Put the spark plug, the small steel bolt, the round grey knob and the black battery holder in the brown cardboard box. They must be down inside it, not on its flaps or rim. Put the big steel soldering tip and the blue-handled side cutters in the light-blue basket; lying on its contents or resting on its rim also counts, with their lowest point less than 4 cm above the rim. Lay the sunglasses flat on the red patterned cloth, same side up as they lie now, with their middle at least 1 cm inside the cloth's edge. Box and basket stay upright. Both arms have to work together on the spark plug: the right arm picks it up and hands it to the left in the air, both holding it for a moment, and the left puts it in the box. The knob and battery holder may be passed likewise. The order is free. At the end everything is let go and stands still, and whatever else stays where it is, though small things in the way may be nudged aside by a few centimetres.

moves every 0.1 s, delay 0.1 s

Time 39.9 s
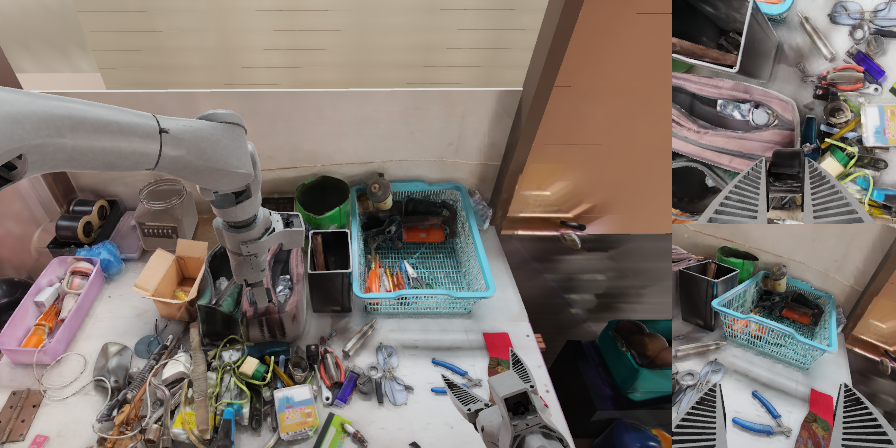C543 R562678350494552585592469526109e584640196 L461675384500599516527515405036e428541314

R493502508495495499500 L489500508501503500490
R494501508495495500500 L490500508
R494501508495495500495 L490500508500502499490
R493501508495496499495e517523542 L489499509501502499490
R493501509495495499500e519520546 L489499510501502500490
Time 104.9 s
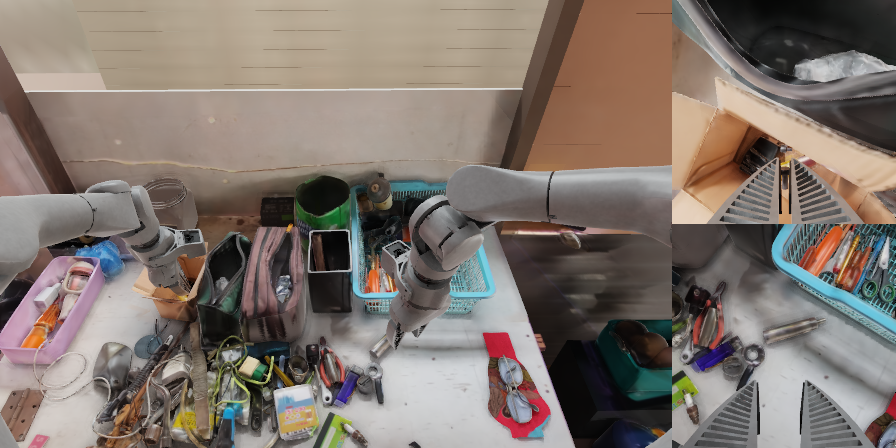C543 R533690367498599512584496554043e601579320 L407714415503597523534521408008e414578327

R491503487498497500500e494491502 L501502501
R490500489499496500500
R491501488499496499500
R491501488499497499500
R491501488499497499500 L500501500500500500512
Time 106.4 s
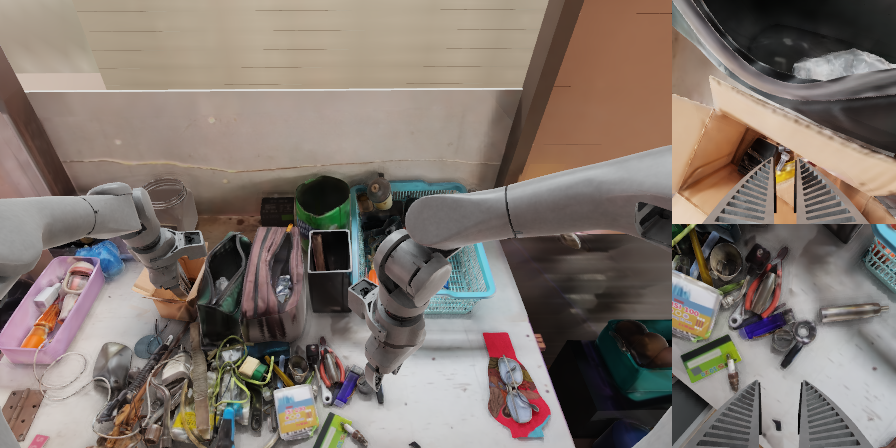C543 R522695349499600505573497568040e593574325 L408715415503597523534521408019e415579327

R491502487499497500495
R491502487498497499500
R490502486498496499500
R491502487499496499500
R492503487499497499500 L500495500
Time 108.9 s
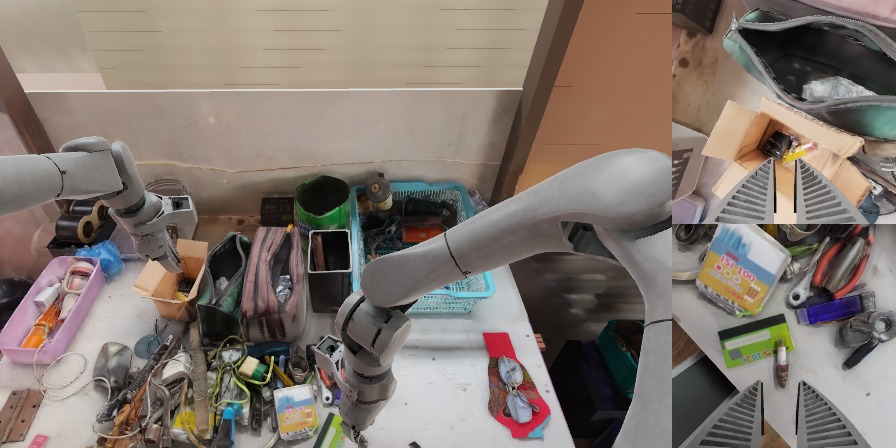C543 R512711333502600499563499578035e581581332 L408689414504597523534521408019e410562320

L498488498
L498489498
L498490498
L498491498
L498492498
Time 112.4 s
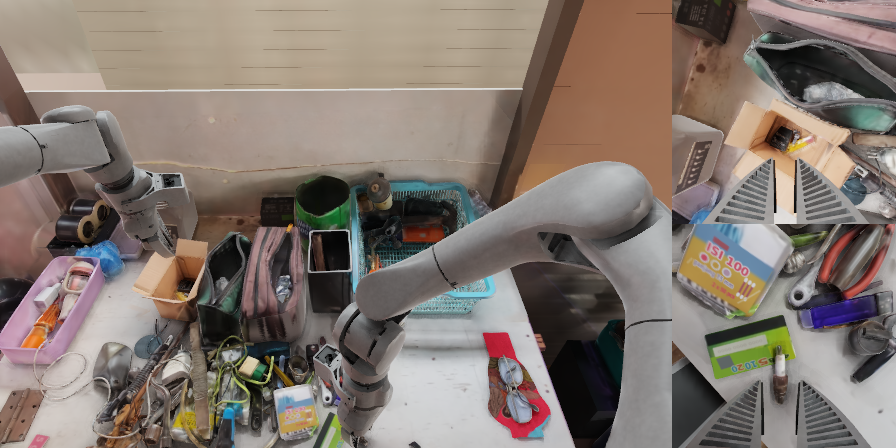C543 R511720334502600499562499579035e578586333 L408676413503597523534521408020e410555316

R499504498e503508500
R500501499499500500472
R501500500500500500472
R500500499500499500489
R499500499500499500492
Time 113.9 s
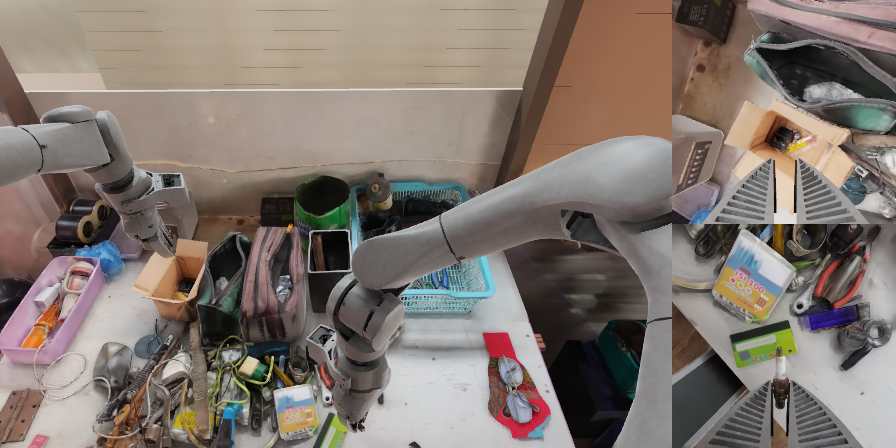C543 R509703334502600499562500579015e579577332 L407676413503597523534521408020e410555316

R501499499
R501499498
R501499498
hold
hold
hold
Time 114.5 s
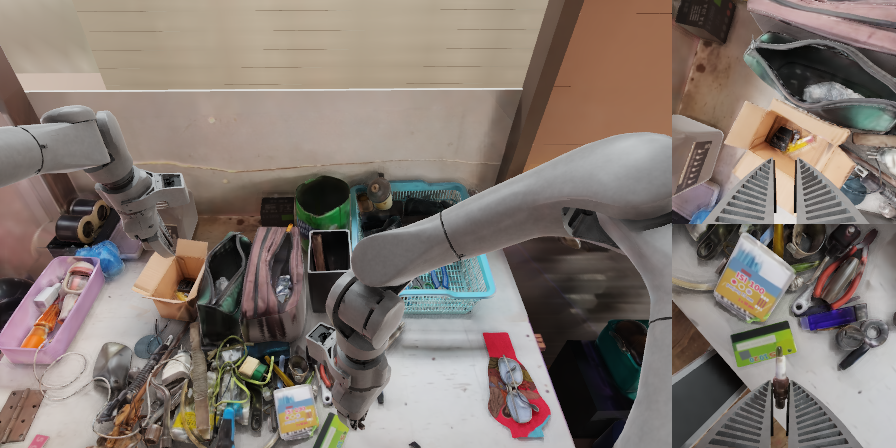C543 R509702333502600499562500579015e579576331 L407676413503597523534521408020e409555315

hold
L503499496500501499500
L507497491499502498500
L509495490499502497500
L511495490500502497500
L507497494
R497497502501499503490 L507496494500501498500
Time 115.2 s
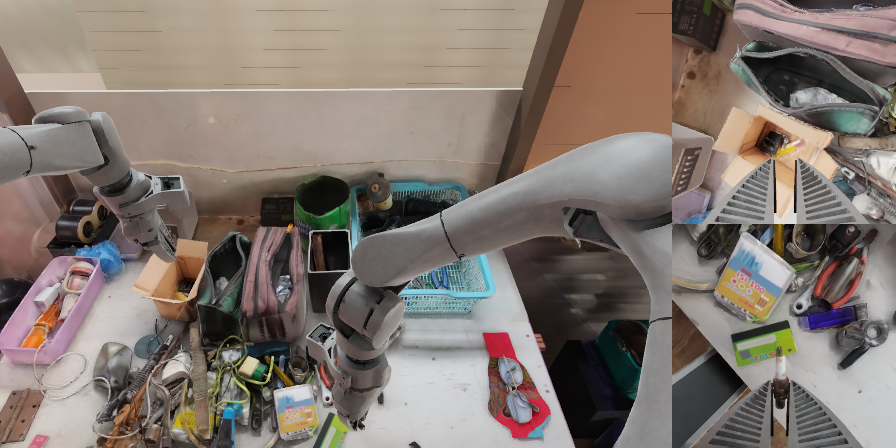C543 R509702333502600499562500579015e580576331 L411675409507597522532518407020e407553313

R494493504501497505490 L508496492
R492490506502496506490 L510496489499502497500
R493490505502496506490 L510495489499502497500
R493492504502497505490 L509495491500502497500
R493492505502497505490 L510495491
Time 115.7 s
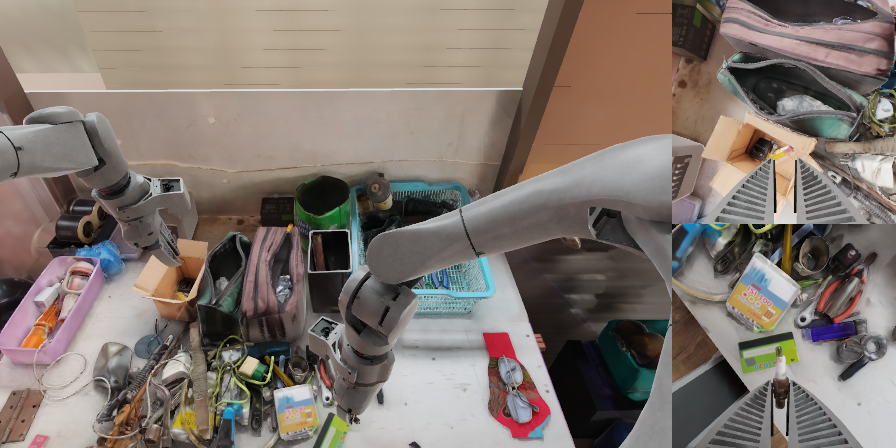C543 R506698335493600501557503582015e585576329 L415673404511597520530516406020e404551309

R491491506502496506490 L510495491500502498500
R491490506502495507490 L511495490499502497500
R492490505502495507490 L510495489499502497500
R493491504502496506490 L510496490499502497500
R492492505502497506490 L511495491500502497505
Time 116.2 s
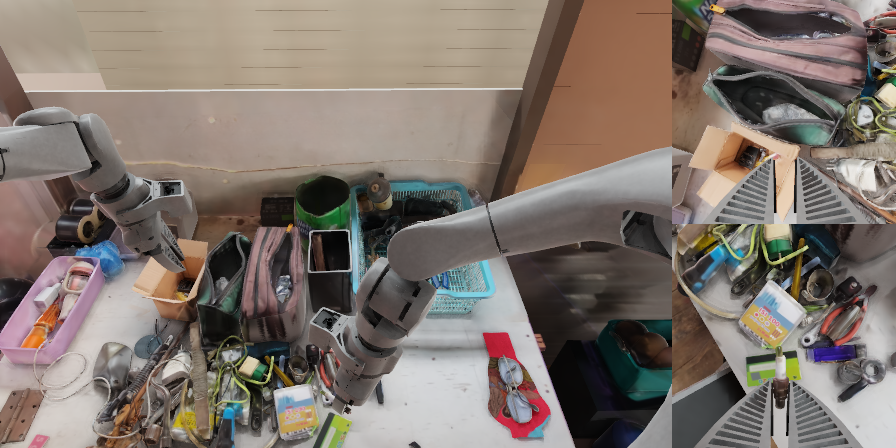C543 R502694338482598503551506586015e592577326 L419671398515597519528514405020e402549306

R491492505502496506490 L511495490500502497505
R491492505502496507490 L511495490500502497500
R491493505502496507490 L511495490499502497500
R492494504502496506490 L511495490499501497500
R492494504502496506490 L511495490500501497500e491501492
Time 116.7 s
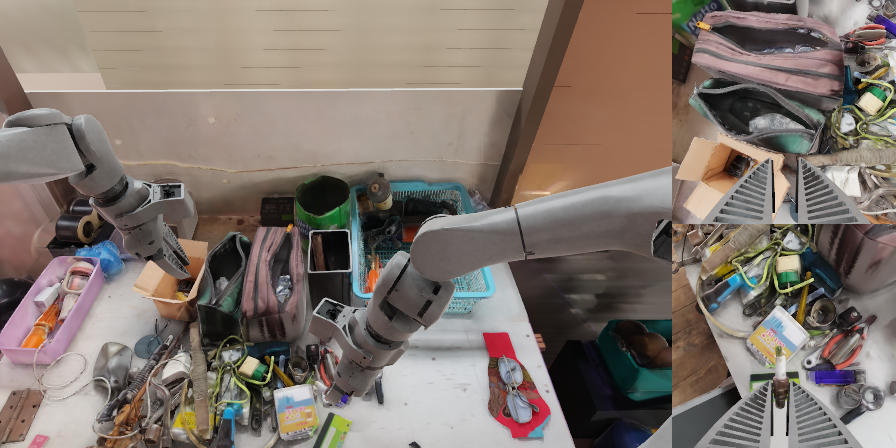C543 R497690341471595506544508589014e598580323 L424669393520597517526511404023e399548302

R491494504502496506490 L510495490500502497500e490502491
R490494505501496506490 L510495490499502497500
R489493506502496507490 L510495490499502497500
R491494506502497506490 L510495491500502497500
R490495505502496506490 L510495490500502497500
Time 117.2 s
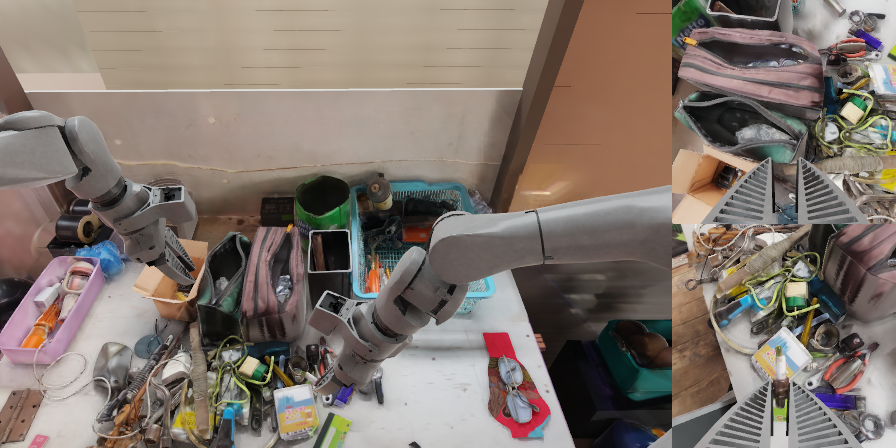C543 R493686343460592506537510592014e602583320 L429667388525596515523509403023e396548298

R488495506502496507490e508514494 L511495490500502497500
R488494506502496507490e509515494 L511495490500502497500
R489496505501496507490 L511495489499502497500
R490496505501496506490 L510495490499502498500
R490496507502497506490 L511495490500502498505
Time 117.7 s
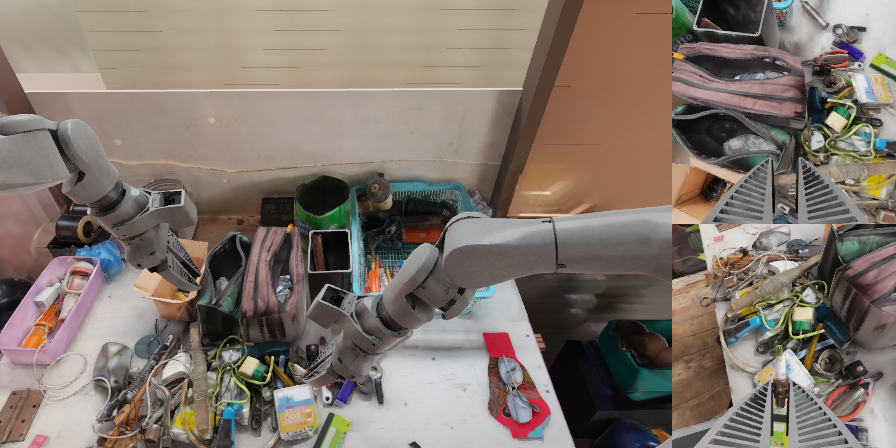C543 R487684345450586505528511595014e606588317 L433665383529595513521507402023e393547295

R489496508502497507490 L511495489500502497505
R488496507502496507490 L510495490499501497500
R488496508502496507490 L511495490499502497500
R489496508502497506490 L510496490499502497500
R489496508502497506490 L510495490500502497500
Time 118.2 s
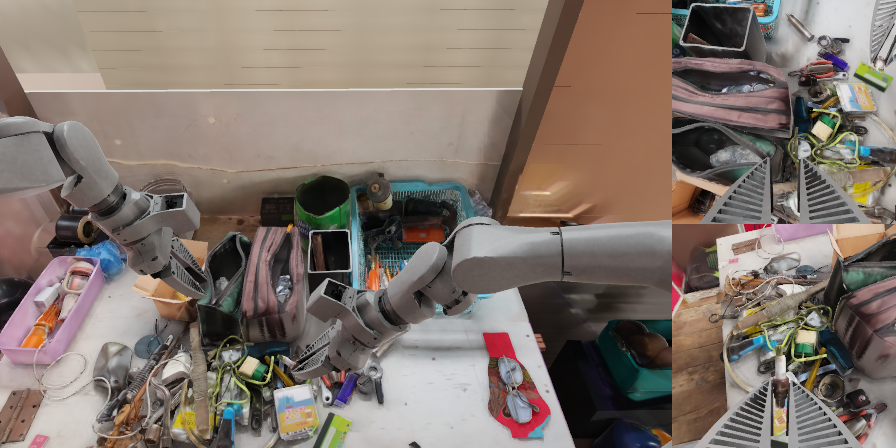C543 R482682349440580505521510597014e608592315 L438664377533594511518505402027e391547292

R488496508502496507490 L510495490500502497500
R488496508502496507490 L511494489500502497500
R489497508502496507490 L511495489499502497500
R490497507502496506490 L510495490499501497500
R490498507502497506490 L510495490499501497500e493505494
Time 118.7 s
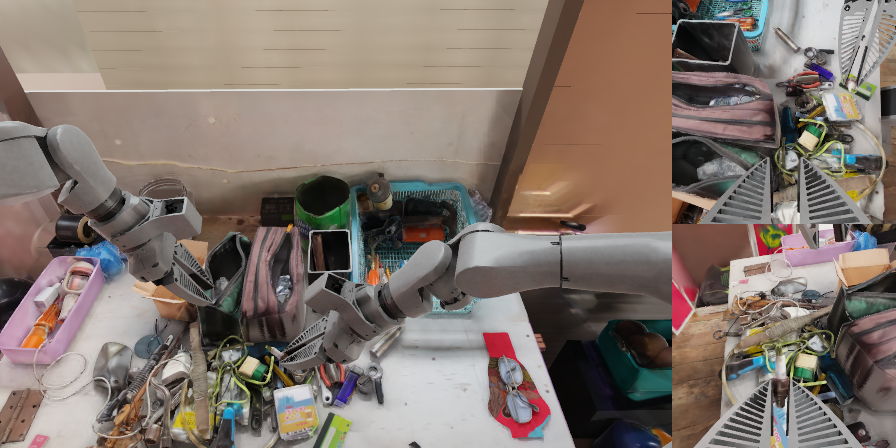C543 R476679352431572503513509599014e609596314 L442662372537592509515504401027e389548288

R489498507502496507490 L510495490500502497500
R489497507502496507490 L510496489500502498500
R489497508502496507490 L510496489499502498500
R489498506502496506490 L509496490499502498500
R490498506502497505490 L509497491499501497505
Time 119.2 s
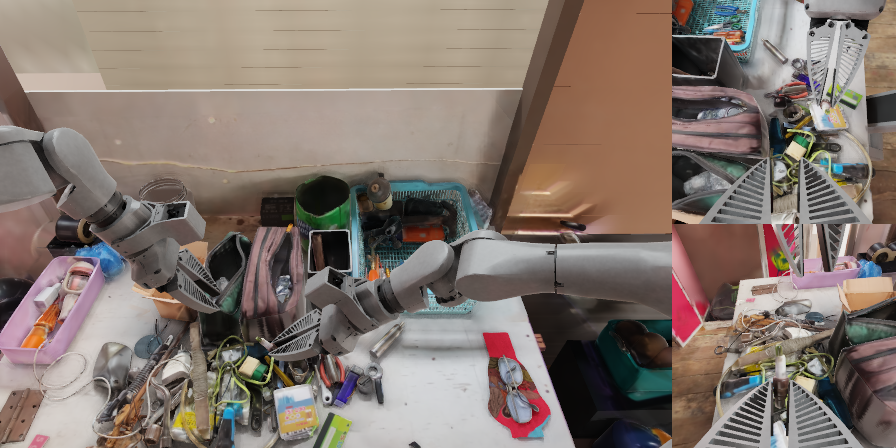C543 R470677355423564500505506600014e608601314 L447660367541591507512502401027e387549285

R490498505502497505490e497514501 L510497491500501497505
R491498505502496505490e497514501 L509497492500501498500
R493501503501497504490 L508497493500501498500
R493500504501497504490 L507498494
R493499503501497504490 L506498495500501498500
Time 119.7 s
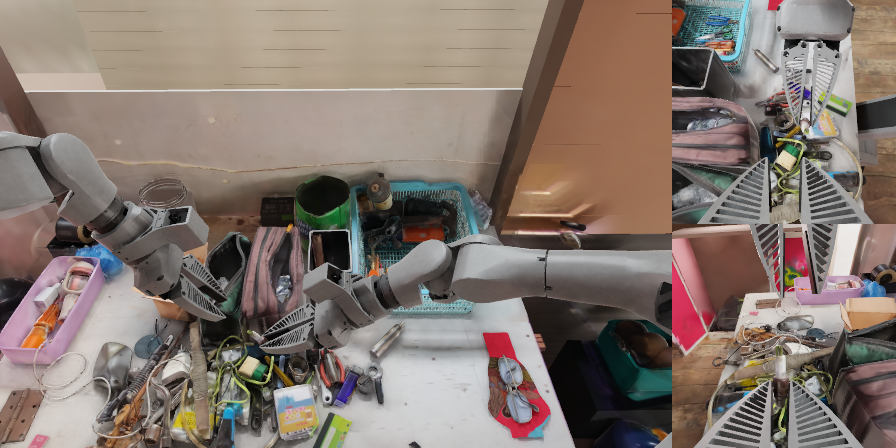C543 R466676358418558498500504600014e607605315 L451659363544590506511501401030e385550283

R494499503501498503490 L506498496
R495499503501498503490 L506498496499501498500
R496499503502498503490 L505501497
R496500502502498502490 L504503499
R495499502501498502490 L504503500
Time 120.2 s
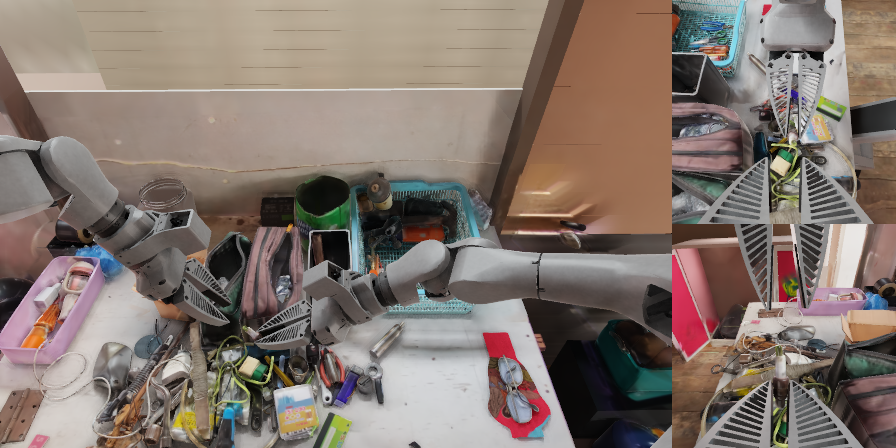C543 R464675359416553496497502600014e606608316 L452659361545589504510500400030e385550283

R495499502501498502490 L505503499
R496500502501498502490 L505503500
R496500502501498502490 L505504500
R496499502501498503490 L505504499
R496499502501498503490 L505504499
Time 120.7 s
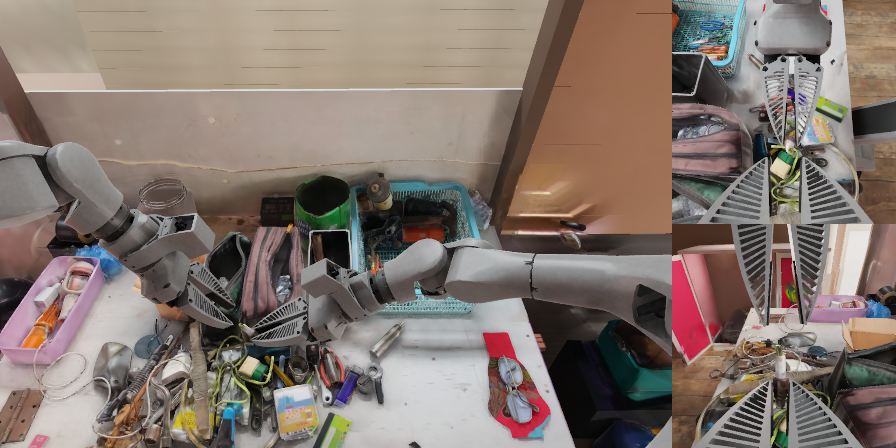C543 R462674360413550495494501600014e604609317 L454661361546589504510500400030e385551284

R496500502501498502490 L505503499
R496500502501498502490 L505504499
R496500501 L505503500
R498501500 L503502500
hold
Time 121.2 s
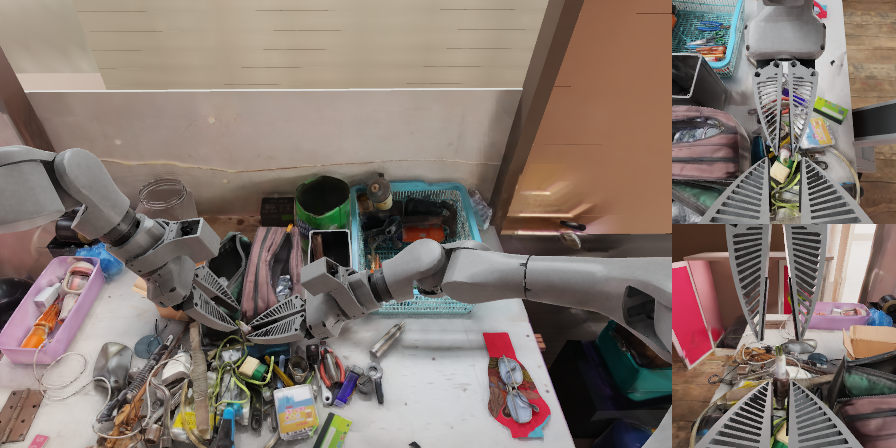C543 R460674361412547493493501600014e603611318 L456663360546589504509500400030e385551285

hold
hold
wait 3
L503505500
L505510501
L505510500
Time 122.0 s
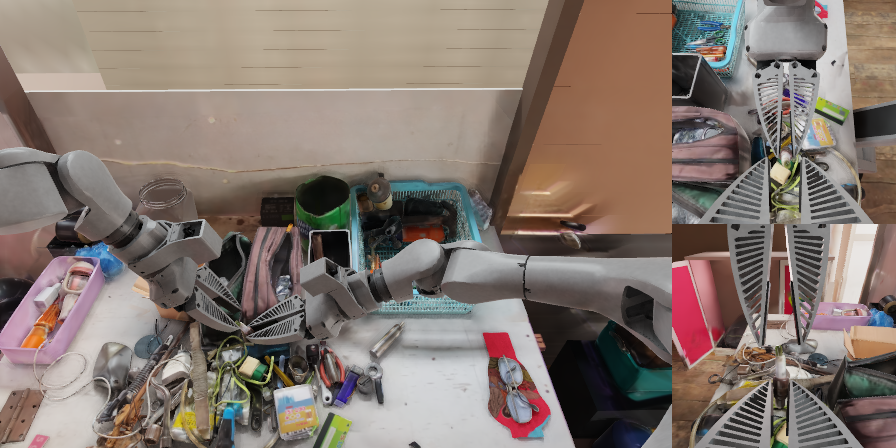C543 R460674361412547493492500600014e603611318 L456665361546589505510500400030e386551286

L506510499
L507511500
L507512499
L506511499
L504506499
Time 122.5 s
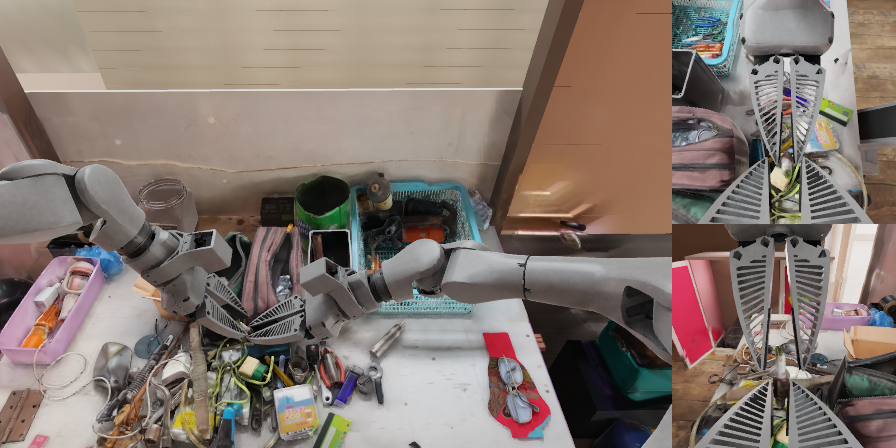C543 R460674361412547493492500600014e603611318 L459670361546589505510500400030e386552289

L502502499
L501500500500501499475
L501500500500501499475
L499500501500500500492
L499500501500500500494
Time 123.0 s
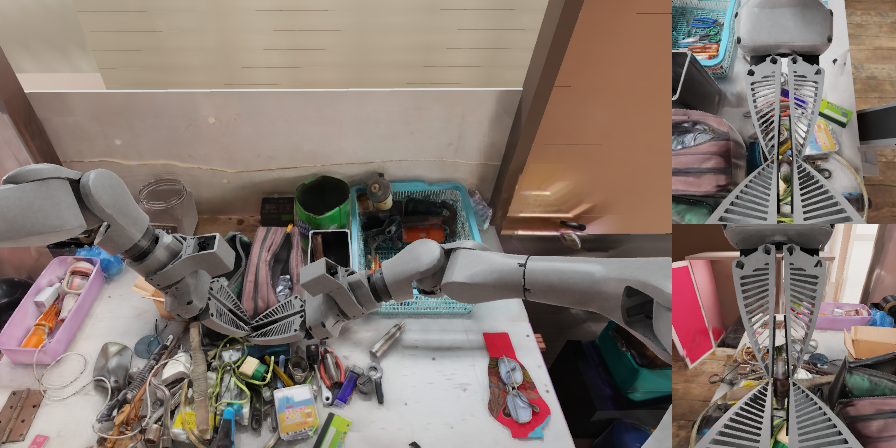C543 R460674361412547493492500600014e603611318 L460670361546589504509500400013e387553290

L499500501500500500494
L499500501500500500494
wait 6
R500500500500500500517
R500500500500500500516
R500500500500500500514
hold
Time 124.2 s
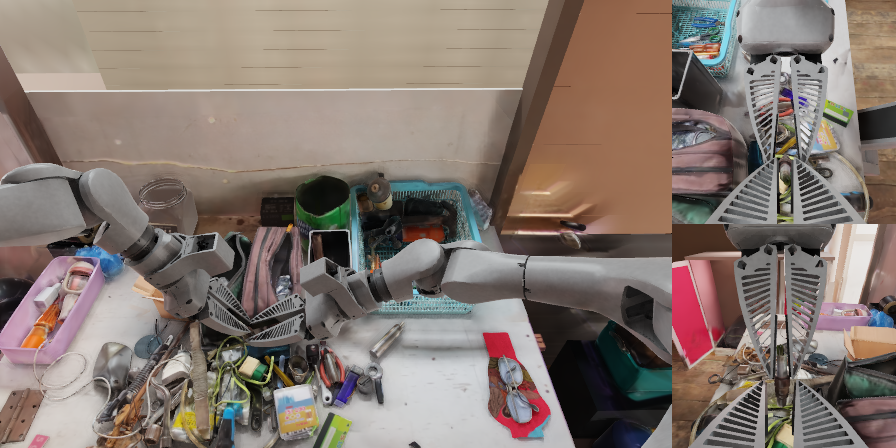C543 R460674361412547493492500600028e603611318 L460670361546589504509500400013e387553290

hold
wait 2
R505497501 L498495500
R511495501 L494491501500500501490
R514493501 L491488504
R514492500501499500500 L490488504e495501492
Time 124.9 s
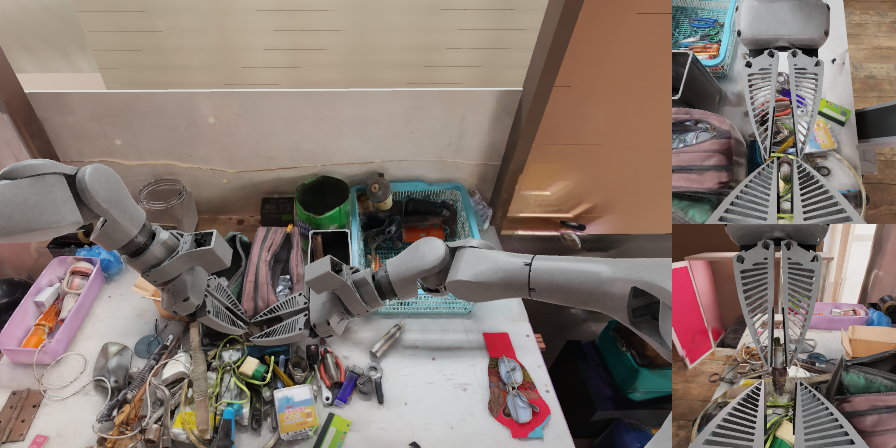C543 R463672362412547493493500600029e604610317 L458668361546589503509499400013e386552289

R510495499 L493492504e495503494
R510498500501498497500 L492496507502500501490
R512500501502497495500 L489498509502501502490
R515500503503497494500 L489497510502501502490
R516500504503497494500 L489497511502501502490
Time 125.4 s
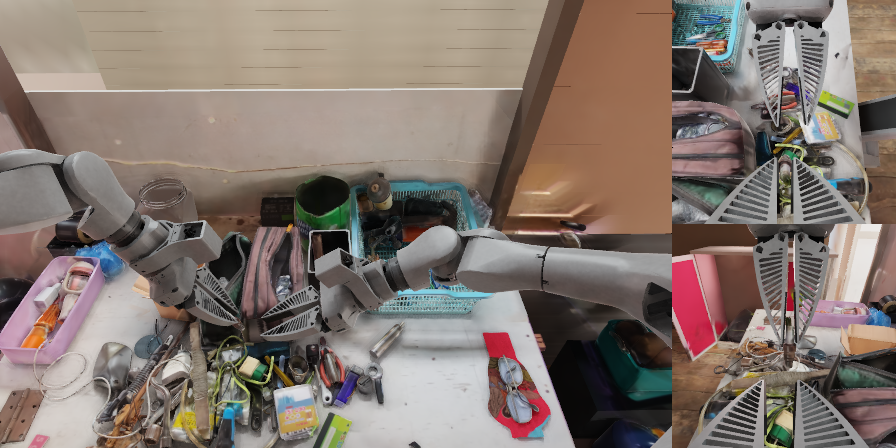C543 R469671362415552492489497599029e606607316 L453666364543590505508502400013e386552288

R514500504502498495500 L491498509501501502490
R513502504503498494500e501496500 L491499510501501502490
R514504504503497493500 L490500511502501503490
R513503502503496493500 L489500511502501503490
R513503504503497493500 L490499511502501503490
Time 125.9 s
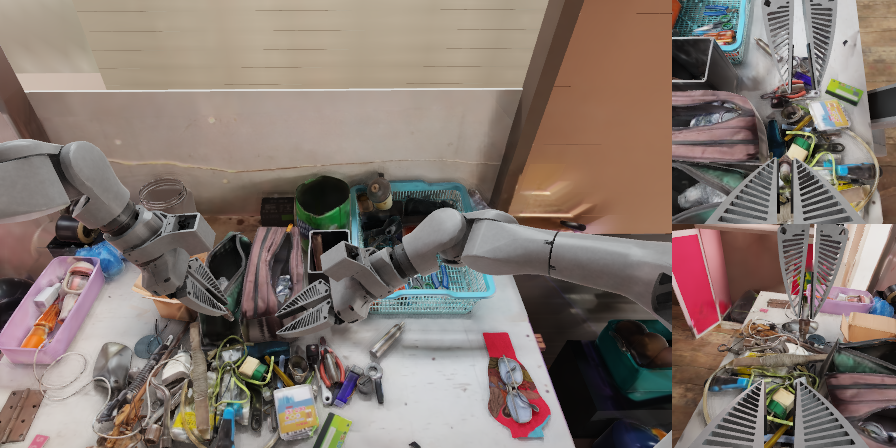C543 R475671364421560490483494598029e606604316 L447665369539592507507504400013e387551289

R511502504503497493500 L491499510
R512503503503497493505 L491500510501501502490
R512503504503497493500 L490500511501501503490
R512504504503497493500 L490500511502502503490
R512504504504496492500 L489500510502502502490
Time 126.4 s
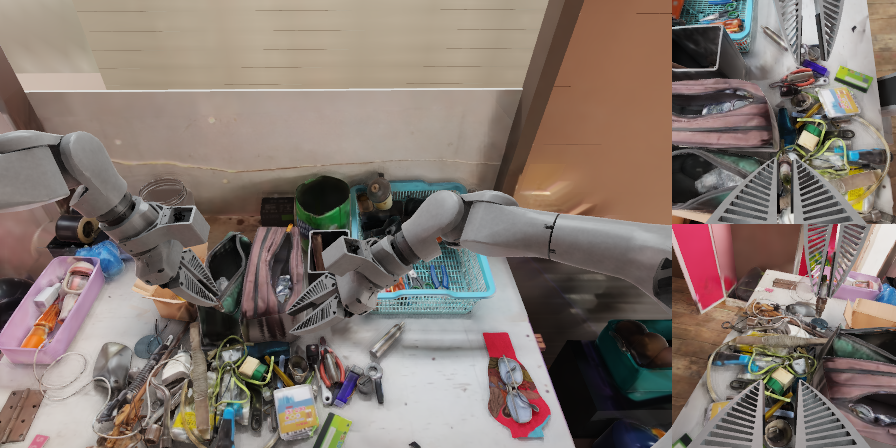C543 R480672366429569490477490597032e605600318 L442665374535593508505507400013e389550292

R512504503503496493500 L490500509501501502490
R511503503503497493500 L490501510501501502490
R512505504503497493500 L490500511502501503490
R512505503503496493500e496496504 L490500510502501503490
R513505503503497492500 L490500511502501503490
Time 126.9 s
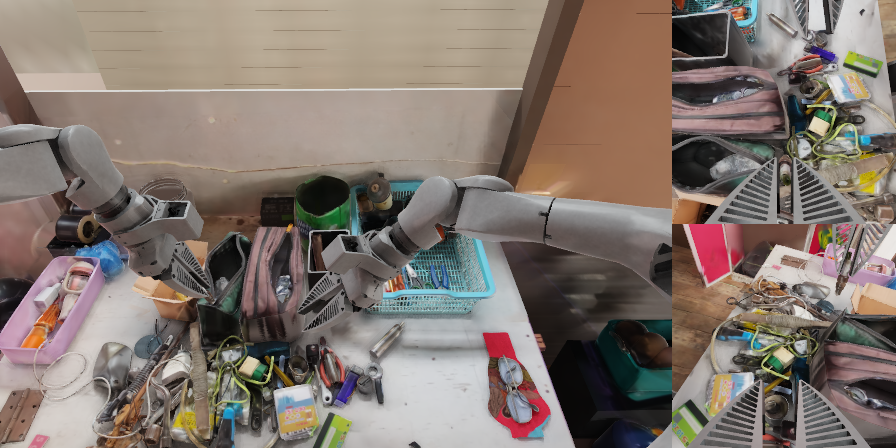C543 R486674368438578490469487594032e603596320 L437666379531595510503509400013e391550294

R510504503503497493500 L491500510
R510504502503497494500 L491500510501501502490
R511506502503497493500 L490500511501501503490
R512506503503497492500 L489500511501501503490
R511506502503496492500 L489500510502501502490
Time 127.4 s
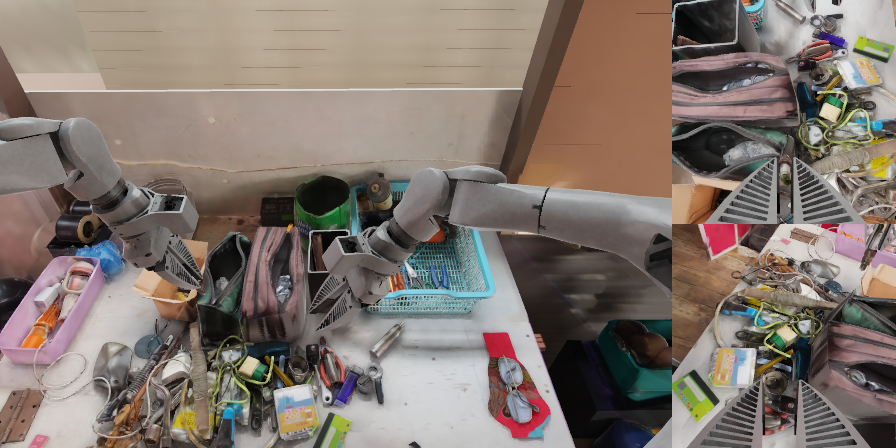C543 R490677370448585492463486592032e601593322 L431666384527596511502511401013e393550296

R510506503503496493500 L491500509502501502490
R511506503503497494500 L491500510501501502490e507497505
R511507503503497493500 L489500511501502503490
R511507502503497492500 L490500511502502503490
R511507502503496493500e495499504 L490500510502501503490
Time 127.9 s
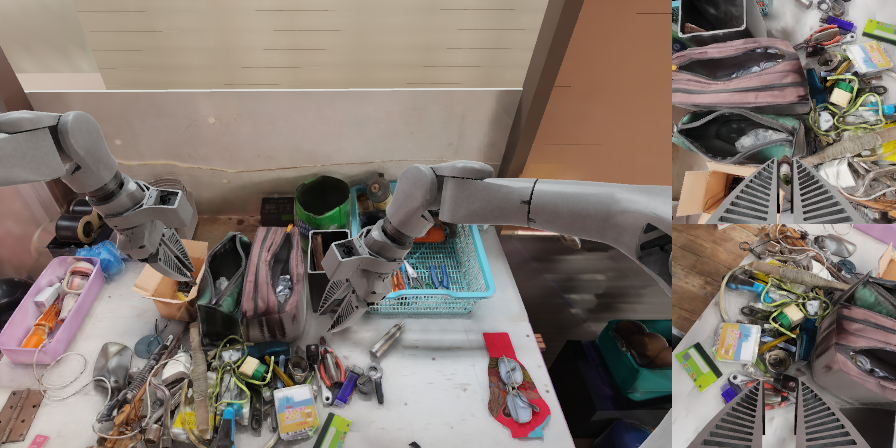C543 R495680372458591495456485589032e598590324 L426666389523596513499514401013e395549299

R511507502503497493500e496500503 L490500510
R509507501503497494505 L490500511501501502490
R509507501503496493505 L490501510501501503490
R511507502503496493500 L490501510502501503490
R511507502503497493500 L489500511502501503490
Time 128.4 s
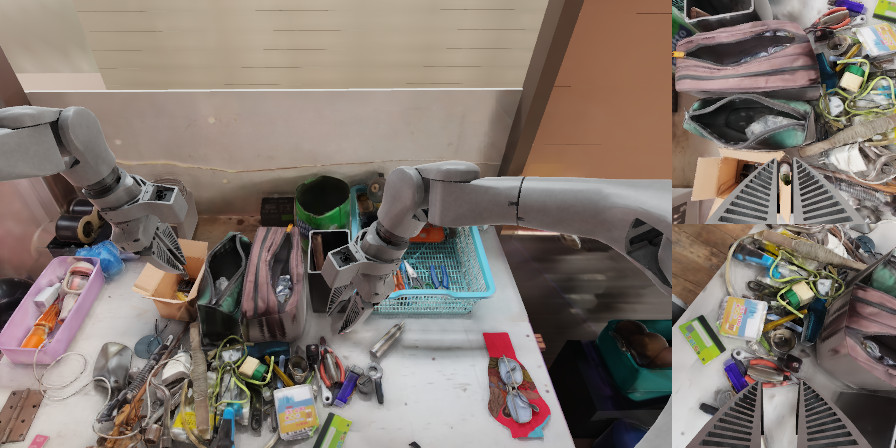C543 R500683373469595498449485585036e595589326 L421666393519597515498516401013e397549301

R511507502503497493500 L490500511502501502490
R510506502503497493500 L491500510501502502490
R510506502503497493500 L490500510501502503490e509498507
R511507502503496492500 L489500511501501503490e509498507
R511507502503496492500 L490499512502501503490
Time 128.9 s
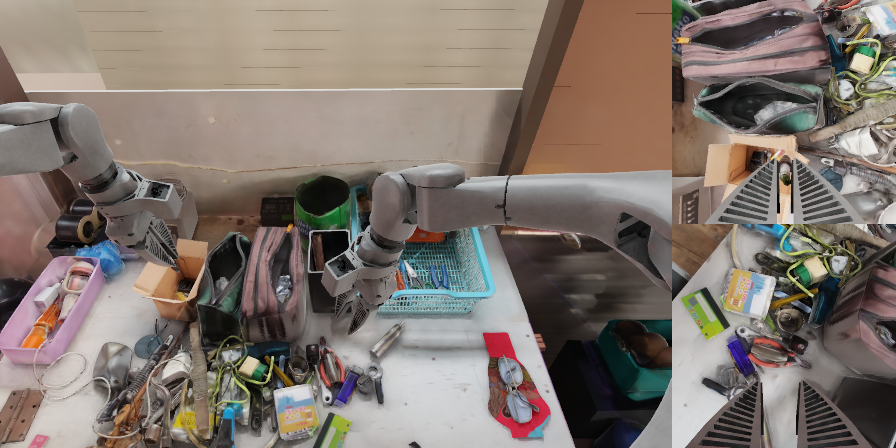C543 R505687375480598502443486581036e592586327 L415666398514598517496518402013e399550304

R510506502503497493500 L492499510
R511506502503497493500 L491500510502501502490
R511506502503497493500 L490501510502501503490
R511507502503496493500 L490501511502501503490
R511507502503496493500 L489501511501501502490
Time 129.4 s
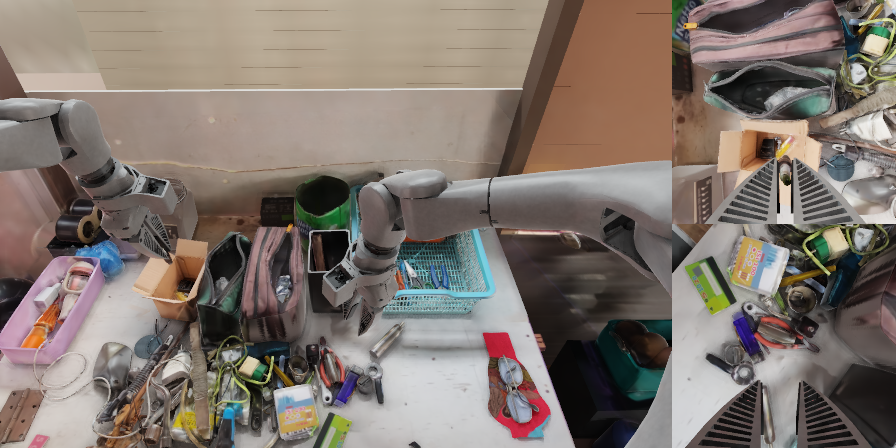C543 R510690377491599507437488577036e589584329 L410666403510598519494520402013e401551306

R510506502503497493500e491490503 L491501511501501502490
R511505502503497493505e490489503 L491504509501501503490
R509504504503496493505 L492507509501502502490
R510505504504496493500 L492508510501501502490
R512507504504497492500 L491509510501501502490e507504508
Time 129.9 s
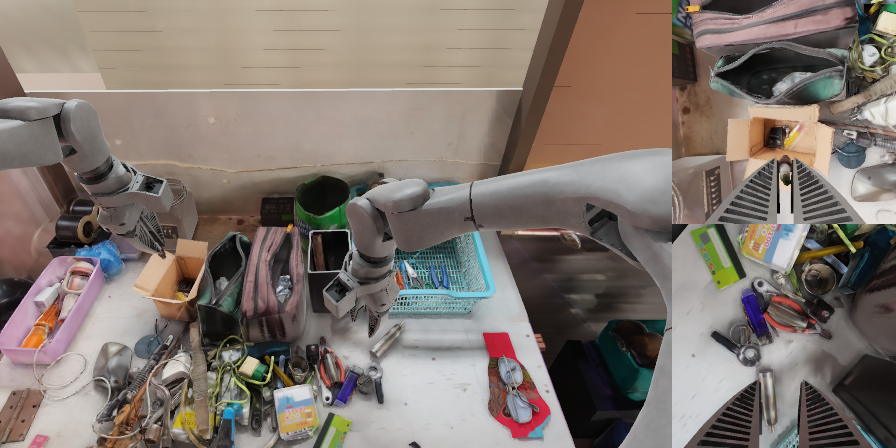C543 R515693378502599513431492572039e585581330 L405668408507598521492521403013e403553310

R510506503503497493500 L493507508501501502490
R509506503503497494500 L496509506
R511508503503497493500 L498512505501501501490
R512509503503497493500 L498515504
R511509503503497493500 L498515503
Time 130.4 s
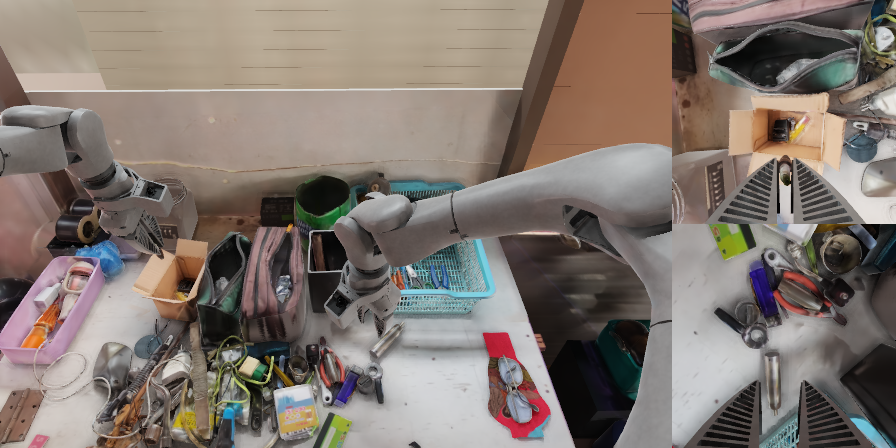C543 R519697380512598519427496568039e580580332 L403674411505597522490523403013e405556313

R510508503503497494500 L497513503
R508510503502497495500e491497503 L499513503
R508513503502498496500e492500503 L500514502
R506512504502499497500 L501515501
R507512504501499497500 L501514502
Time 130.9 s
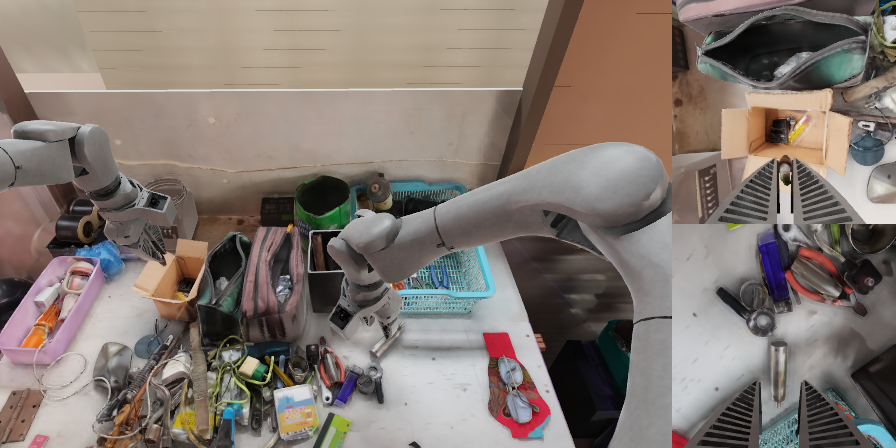C543 R523702382518595523424499565039e576580333 L402681412505597522490522403013e406560316

R508513504501499497500 L500514502
R506513503 L500514502
R504513502 L501515501
R505512503 L501515501
R505513503 L500515501
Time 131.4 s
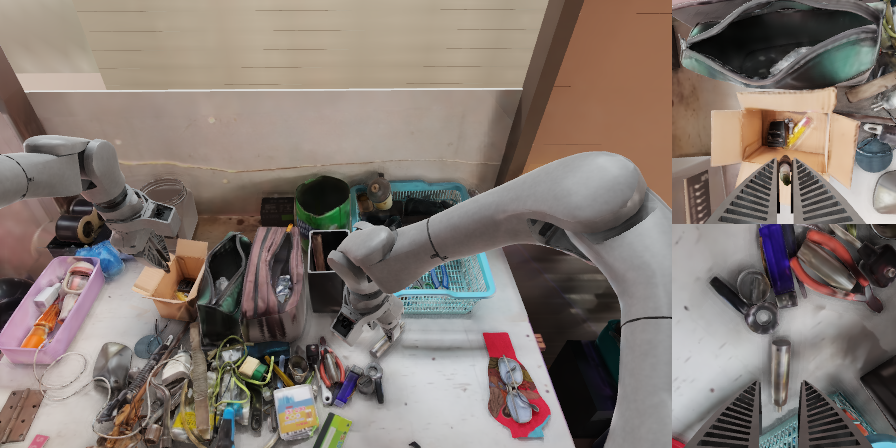C543 R525708383520595524423500564039e575583334 L402688413505597522490522403013e406563318

R504512503 L500513502
R503507501 L501514502
R502503500 L501514502
L501515501
L501515501
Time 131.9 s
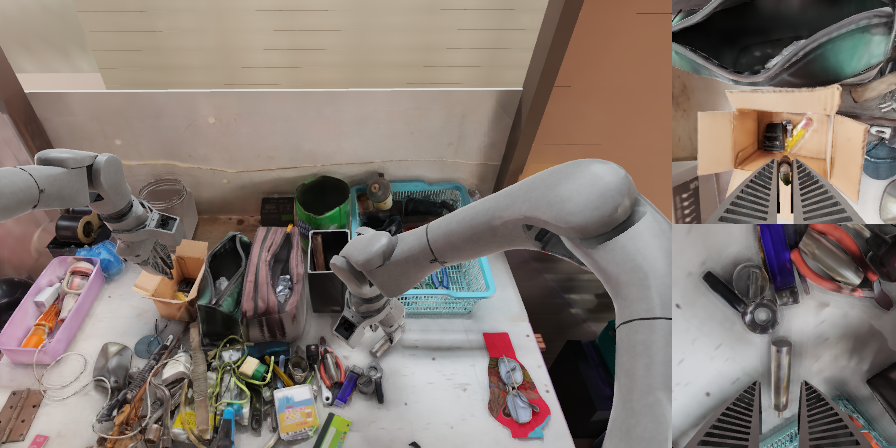C543 R526711384520595524423500564039e575585334 L402695413504597522490522403013e407568320

L501514501
L501514501
L501515501
L501515501
L501515501
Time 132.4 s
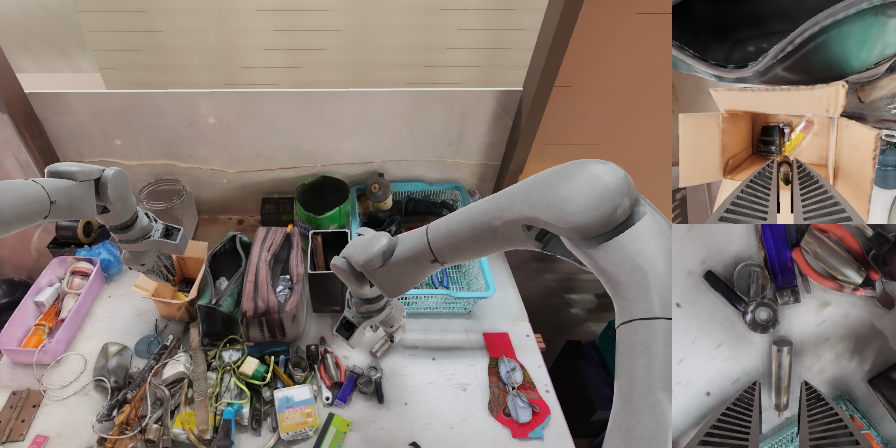C543 R526711384521595524423500564039e575585334 L402702414504597522490522403013e408572322

L501512501
L502513500
L502514501
L501514500
L501508500e497505500
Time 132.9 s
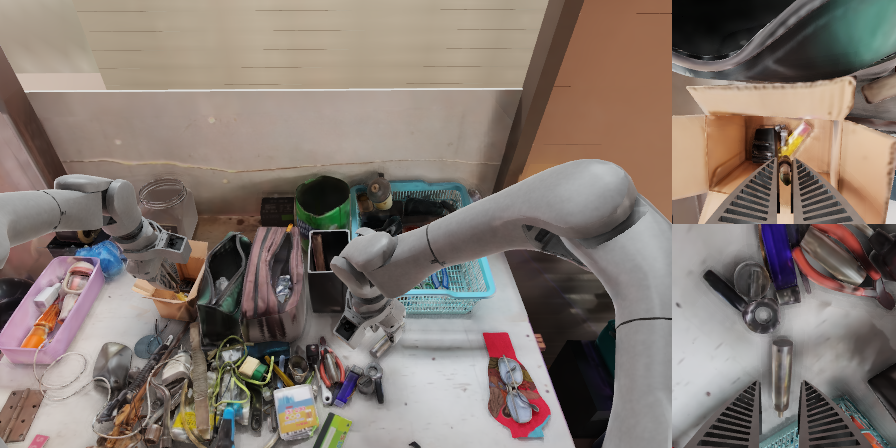C543 R526711384521595524423500564039e575585334 L402709414504597522490522403013e409576324

L502502500
L498501499500500501514
L499501499500500501513
L500500499500500500511
hold
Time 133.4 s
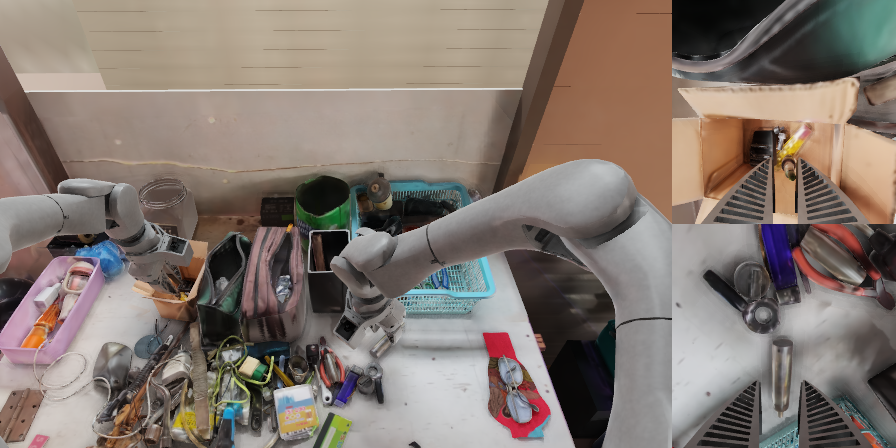C543 R526711384521595524423500564039e575585334 L402709414504597522490523403023e409577324

hold
hold
L500494500
L500488500
L500485499
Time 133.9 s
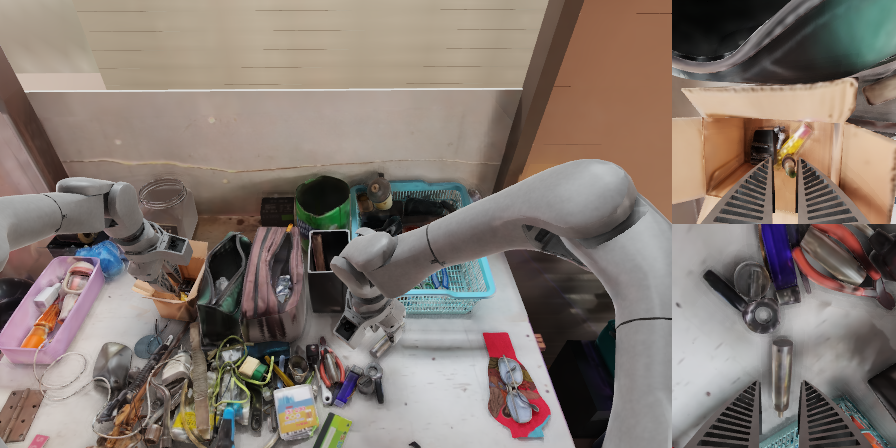C543 R526711384521595524423500564039e575585334 L403707414504597522490523403023e408576323

L499485499
L498488500
L498488500
L498487499
L498485499
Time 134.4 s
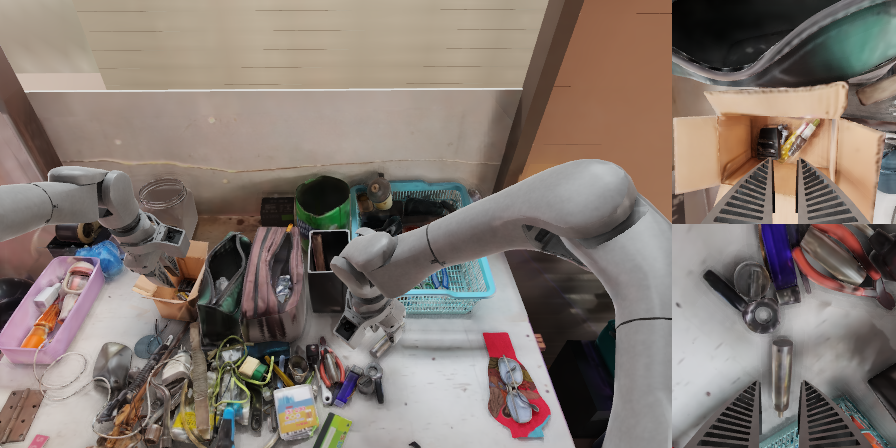C543 R526711384521595524423500564039e575585334 L403701414505597522489523403023e407571322

L498484499
L498484500
L498484500
L498484499
L499490499
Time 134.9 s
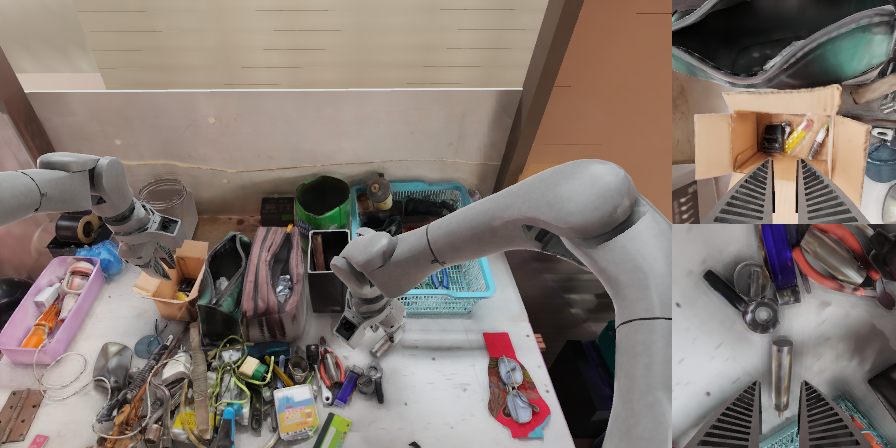C543 R526711384521595524423500564039e575585334 L403693413505597522489523403023e406567319

L499490500
L498488499
L498485499
L498486499
L498488500
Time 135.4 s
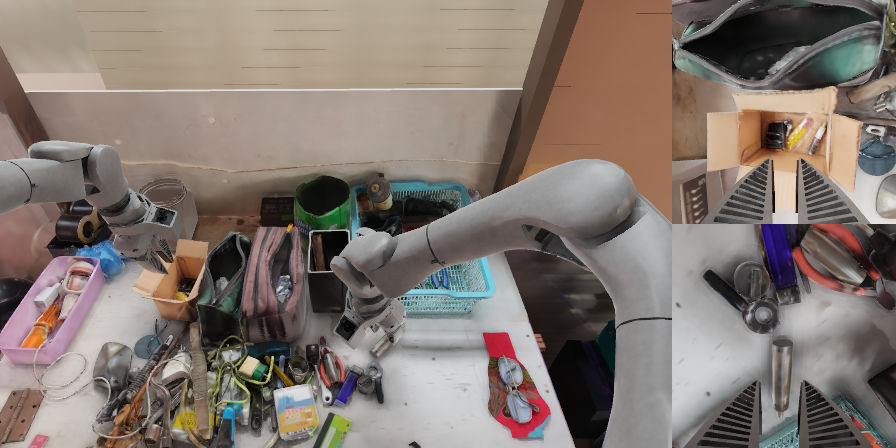C543 R526711384521595524423500564039e575585334 L403687413505597522489523403023e405564318

L498489500
L499490499
L499491499
L499493499
L498493500e495499496
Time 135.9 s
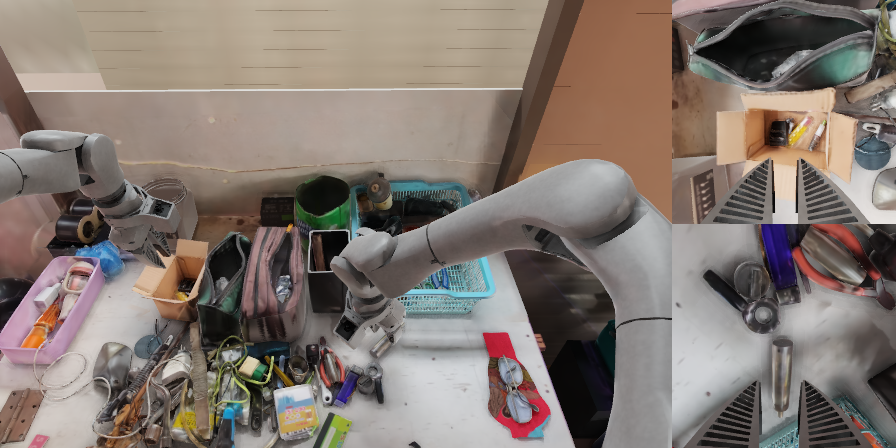C543 R526711384521595524423500564039e575585334 L403683413505597522489523403023e405561316

L498496500e495500497
L498498498
L498498498
L499495499
L499495499
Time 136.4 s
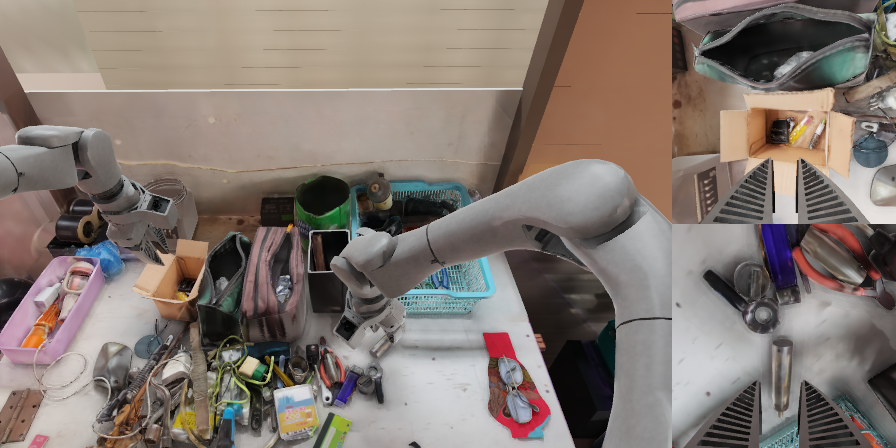C543 R526711384521595524423500564039e575585334 L402680413505597522489523403023e404561315

L499495499
L498495499
L498495500
L499495500
L499494500
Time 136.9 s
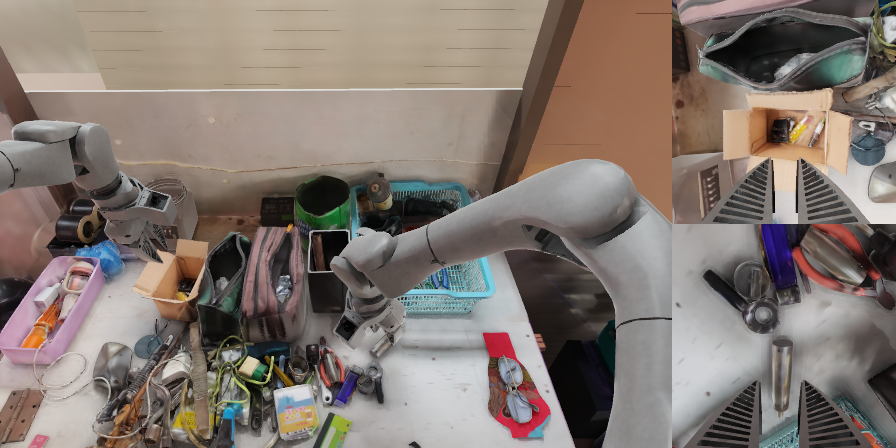C543 R526711384521595524423500564039e575585334 L402678412505597522489523403023e403560314

L499494500
L499495500
L499497499
hold
hold
